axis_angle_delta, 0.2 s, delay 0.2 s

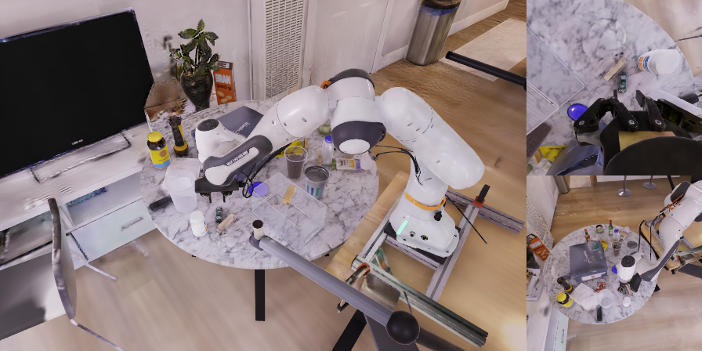R 596 337 100, 1 0 -100, 73 69 1, 47. Camera -80 898 1074, 45 -55 -70, -78 -63 0

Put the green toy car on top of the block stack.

position: 0.4 0.3 -3.6; rotation: -0.09 0.66 -0.74 1.4; gripper: 4.7
